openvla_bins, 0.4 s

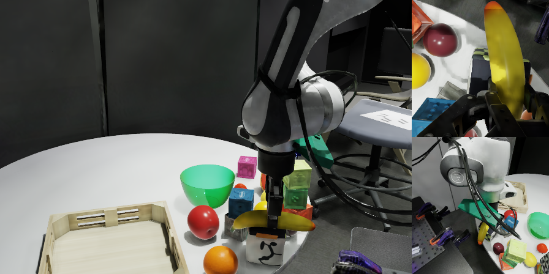R 142 173 868, 0 93 36, -10 35 -93, 34. Camera 570, 0 -94 -35

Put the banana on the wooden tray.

128 112 121 128 128 128 1
